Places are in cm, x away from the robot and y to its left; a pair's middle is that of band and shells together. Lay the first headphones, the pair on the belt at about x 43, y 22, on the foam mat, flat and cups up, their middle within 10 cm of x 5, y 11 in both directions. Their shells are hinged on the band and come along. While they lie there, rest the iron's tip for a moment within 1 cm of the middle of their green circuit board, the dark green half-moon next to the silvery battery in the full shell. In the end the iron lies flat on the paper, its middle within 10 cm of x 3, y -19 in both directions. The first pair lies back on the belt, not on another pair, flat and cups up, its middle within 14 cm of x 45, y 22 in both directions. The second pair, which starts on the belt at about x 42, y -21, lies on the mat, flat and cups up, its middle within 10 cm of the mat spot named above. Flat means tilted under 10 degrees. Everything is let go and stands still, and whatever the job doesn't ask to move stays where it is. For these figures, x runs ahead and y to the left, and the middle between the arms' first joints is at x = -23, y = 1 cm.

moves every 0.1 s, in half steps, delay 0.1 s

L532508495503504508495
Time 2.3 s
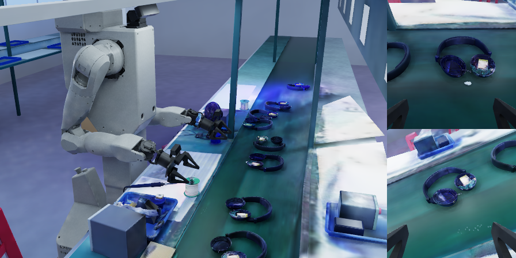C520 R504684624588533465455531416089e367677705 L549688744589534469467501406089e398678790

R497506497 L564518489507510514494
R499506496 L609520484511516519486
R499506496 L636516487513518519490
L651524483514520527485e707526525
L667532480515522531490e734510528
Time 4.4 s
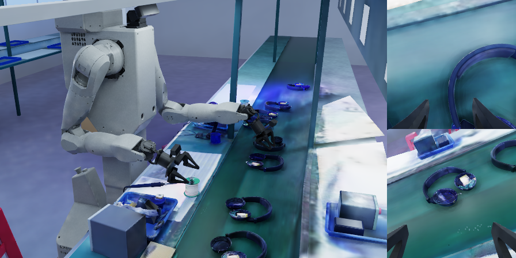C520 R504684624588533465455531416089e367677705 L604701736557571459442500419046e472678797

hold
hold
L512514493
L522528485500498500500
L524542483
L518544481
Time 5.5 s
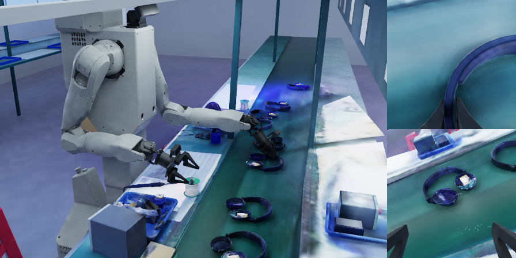C520 R504685624588533465455531416089e367677705 L607714733557572460443500418008e474678792

L501496497
hold
L502496499
L501474497
L499454498
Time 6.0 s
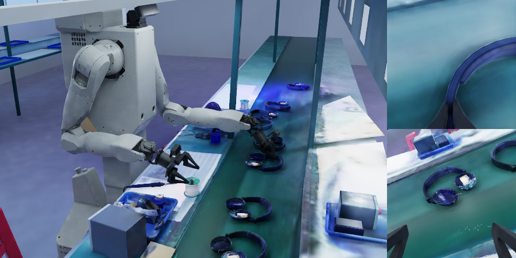C520 R504685624588533465455531416089e367677705 L607714733557572460443500418005e474678792

L499438498e511492519
L505432502e516490522
L509454507
L509478507
L503494503
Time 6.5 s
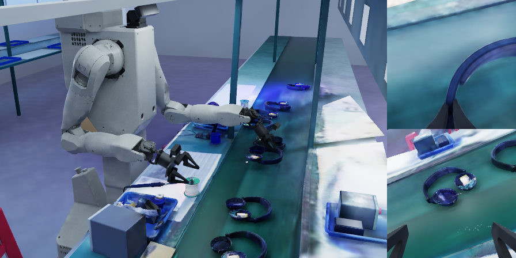C520 R504685624588533465455531416089e367677705 L607704733557572460443500418005e475677795

hold
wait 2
R486502514497494503500 L461498499
R471504525495488508500 L425496498500498500497
R447510543492478513500e395476434 L409502497
R432514552490474519500e373464419 L411516494
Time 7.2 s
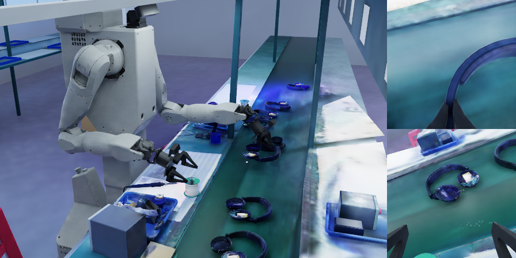C520 R501685627588535469458529414089e362675703 L600701734559571461444501417005e470679797

R418516568487464522500e357448411 L420508495499498503497
R403518580484460527500e354432421 L425500498e459492568
R397524586484458527500e361420429 L399496503502500499497
R399528586484458527500e375416433 L377494513503496497497
R402538580484460527484e391414433 L348500502500496500497
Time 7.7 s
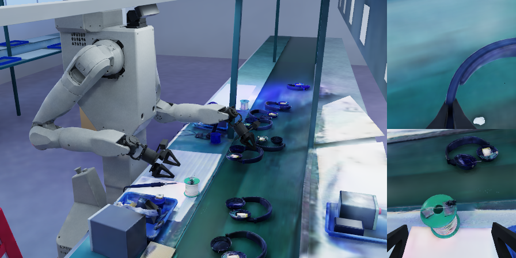C520 R484688642587547488479514403089e335664687 L579701732559571462446500416005e454680807

R407546577486462526484 L332506495e368494546
R421552565489468521474 L322504490499496503497e361486544
R434554554489474517484 L316500492e352478543
R454542538493482511483 L313498496500496500497e346468543
R467534527497486510492 L304496495498494501497e339456544
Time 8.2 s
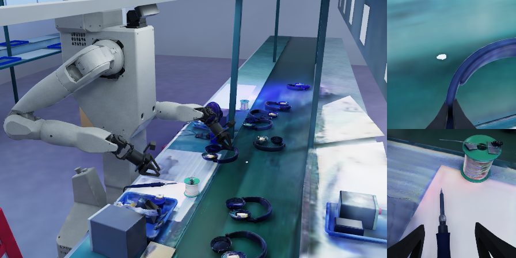C520 R465699659579562505505502400052e317648674 L548701732560572464448501414005e430678817

R485516512498494505495 L315518495e351448548
R494504506 L324538496e365442549
R498500501 L370562500e407452542
L416576503e448466534
L464556507
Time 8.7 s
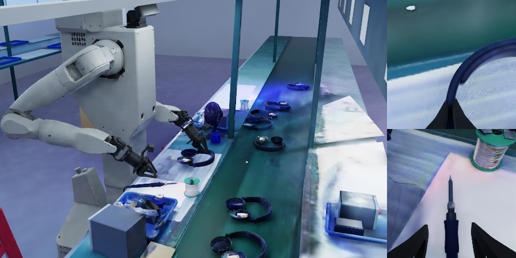C520 R463702661577564507508501400046e315646672 L517708730560571464450498413005e408670824

L506522511
L519498510502496495523
L508500505501498497523e511500507
L503500503502498499517e512498509
hold
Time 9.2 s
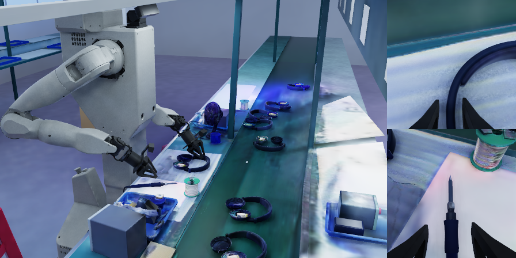C520 R463702661577564507508501400046e315646672 L516712731561572465451499413025e406668826

hold
hold
hold
L500484500500500500510
L500464500500500500510
L488444507500500500516
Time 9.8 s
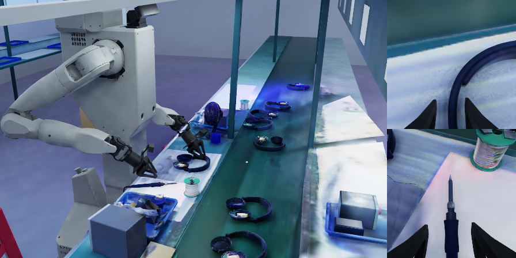C520 R463702661577564507508501400046e315646672 L516711731560572466451499413032e406668827

L476434515499500498511
L464452519500500500507e490468544
L456476520e495464551
L475492513
L488500509
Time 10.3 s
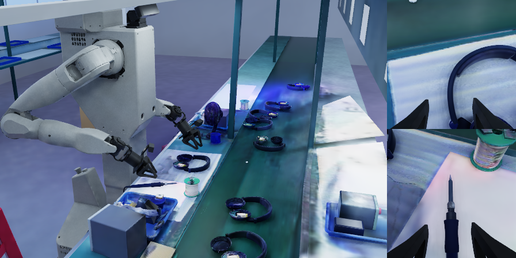C520 R463702661577564507508501400046e315646672 L510700734560572465451499413046e405664833

hold
hold
hold
R502518499500498500500
R505536496
R505548496500496500500
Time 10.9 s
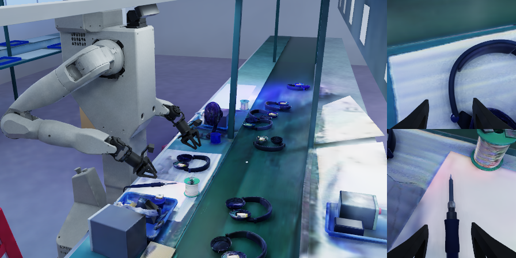C520 R462704661576564507509501400046e316646672 L509700735560572465451500413046e404662835

R509548495
R508536497499498498488
R506532498500500500489
R505516496500500500460
R505502496499500498467
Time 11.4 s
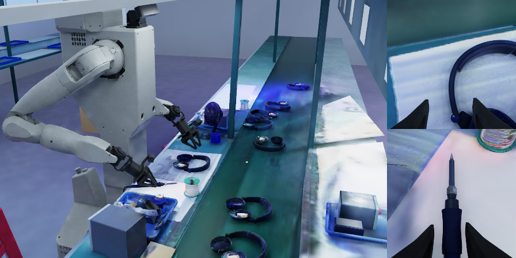C520 R462714661576565509510501401027e317648670 L509700735560572466451500413046e404662835

R506498498499500498480
R506498498499500498481
R504498499499500498481
R504474499
R504452499
R503438501
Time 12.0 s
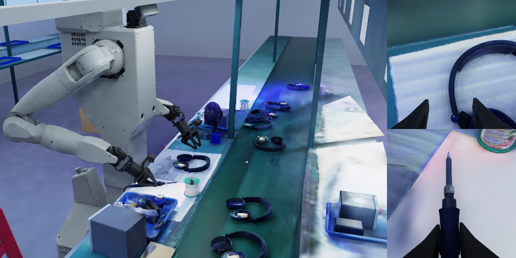C520 R463713661576564509510501401021e318649670 L509700735560572466451500413046e404662835

R500438500
R496466501
R498486501
hold
hold
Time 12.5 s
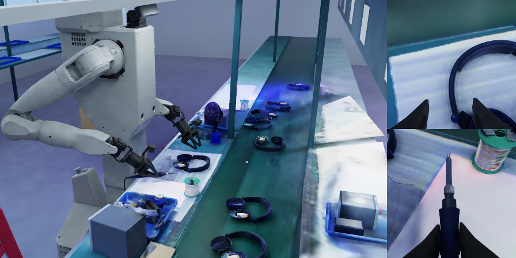C520 R464703661577563508511500401021e316647670 L509700735560572466451500413046e404662835

hold
R502496510495490504490
R506490521488480509490
R513482531481468511490
R524470538478460510490
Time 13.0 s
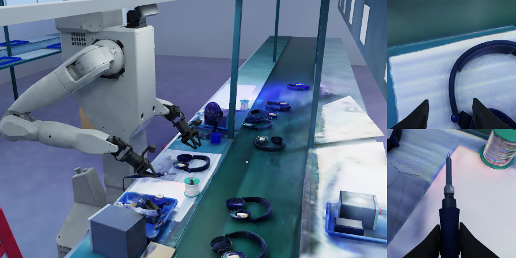C520 R462704664572569512519497402021e317647663 L509700735560572466451500413046e404662835

R528466537474456510490
R526466535472454510490e570520353
R526466537470452511490e590522348
R528466537469450513490e612524346
R528468530472456510490e610524370
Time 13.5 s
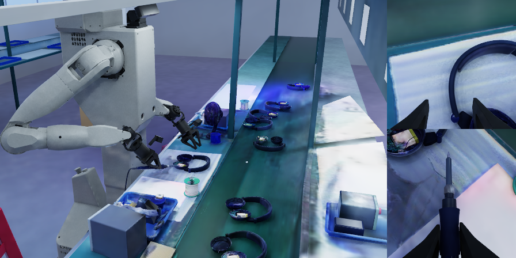C520 R465699674558579522552485416021e328651638 L509700735560572466451500413046e404662835

R528468524473460508490e606522393
R525472521475464507490e578542463
R524472519477466506490e562554512
R526476520482474504490e554558531
R525480527486478503490e553550523
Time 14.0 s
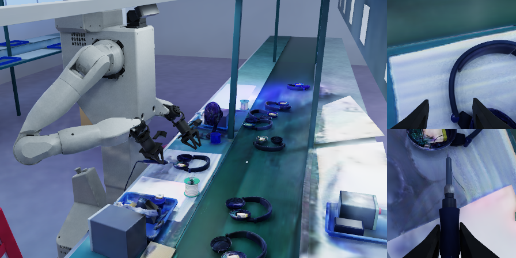C520 R467696679544587522575478437020e344657625 L509700735560572466451500413046e404662835

R523484523488480502490
R525486516486480503490
R525490516481472505490e585530476
R530490525479466506490
R529492526481468507490e596532484
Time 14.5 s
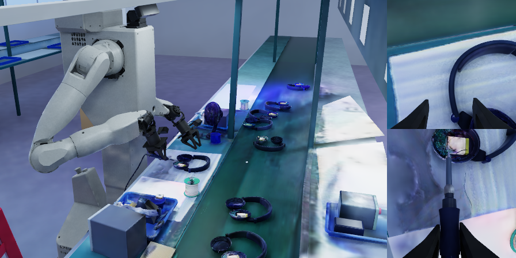C520 R468694687533592520588479457020e358666625 L509700735560572466451500413046e404662835

R528492518481472505490e585532499
R529490509487484498490
R521490505496496495490
R510494498
R504498499
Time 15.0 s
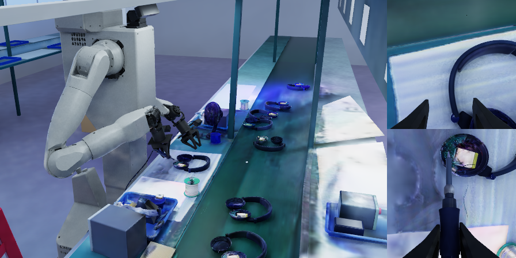C520 R472694690526595516594479472020e371670624 L509700735560572466451500413046e404662835

R504498499
R504498499
hold
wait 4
R504510499
R506522498
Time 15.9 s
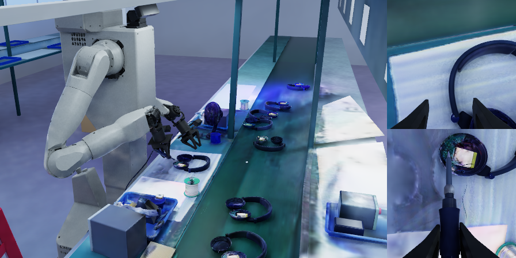C520 R472693690527595516593478472020e370671625 L509700735560572466451500413046e404662835

R502528499e468516552
R496530499e460518566
R491524512504500505490
R488520515506500504490
R497512503e478510544
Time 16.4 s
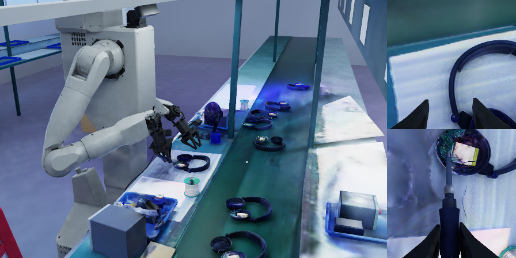C520 R473699690527595516594478473020e365673633 L509700735560572466451500413046e404662835

R499512498e476512551
R491512512
R491508512
R498504501
hold
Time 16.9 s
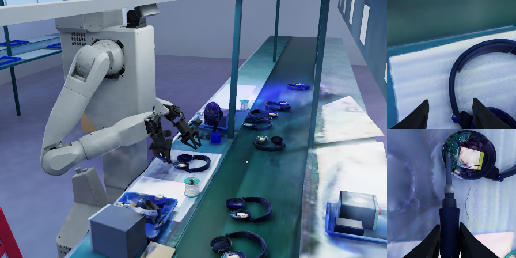C520 R473700690528595517593478472020e361674639 L509700735560572466451500413046e404662835

hold
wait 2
R503500501
R505500502
R507502502
R506502504e497512537
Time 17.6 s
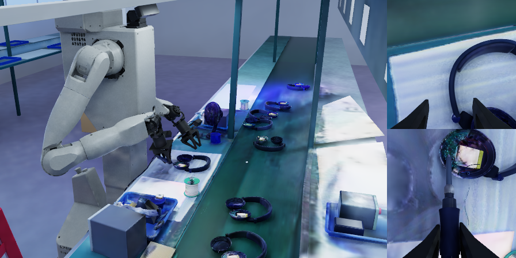C520 R473700690528595516593477472020e362674640 L509700735560572466451500413046e404662835

R503504503e490512544
R503504508
R495508508
R496508501
R497508503e490504525
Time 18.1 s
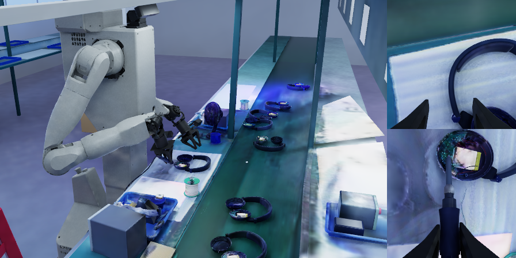C520 R475701690528595517593477472021e361676645 L509700735560572466451500413046e404662835

R497510503e489504529
R495508504
R496506506
R496502501
hold
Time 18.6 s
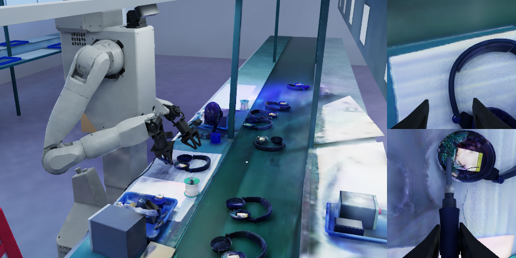C520 R475702690528594517593477472021e360676648 L509700735560572466451500413046e404662835

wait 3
R498504501
R500504500
R498506501
R498508501
R498508501
R500500500
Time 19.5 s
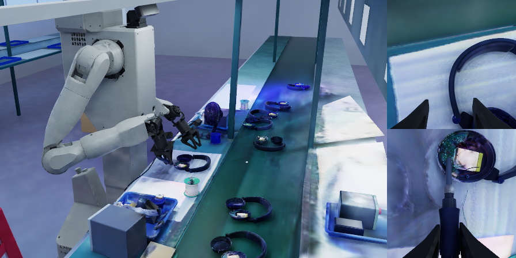C520 R475702690529594517593477472021e359676648 L509700735560572466451500413046e404662835

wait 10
R498478501
R499456498499500498490
R496452484509516490490
R497460469517532483490e429482558
R483486459524542483490e395468602
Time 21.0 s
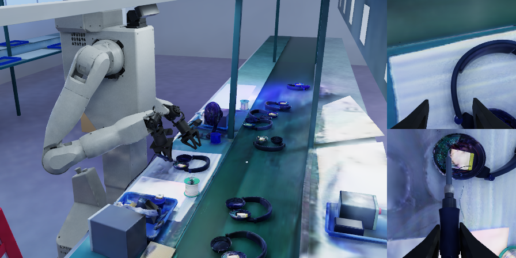C520 R475697687531594517591476466021e358675650 L509700735560572466451500413046e404662835

R472504470531546485490e383458634
R471508466536552481490e385448652
R471510449535560479490e392438665
R467512444537564478490e402430674
R464514441539568477490e418426683
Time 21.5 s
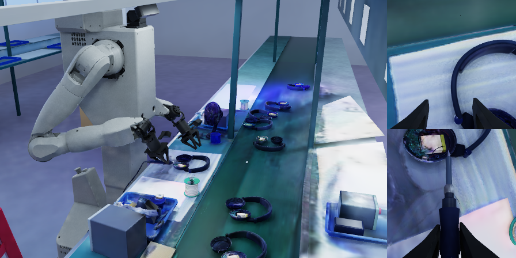C520 R472698679546586522574476437021e341669671 L509700735560572466451500413046e404662835

R464514436538570476490e437426683
R463516435539570477490e457428673
R463516435539570477490e473434659
R465516434539570477490e487440639
R468536441533562479490e495452608
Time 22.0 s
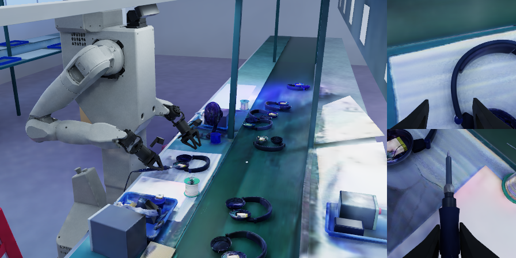C520 R467700668567572519539488409021e331658698 L509700735560572466451500413046e404662835

R474556452528552483490e502468576
R483568476514528493490
R497560492503508497490
R506528494e488506462
R510504492e480504452
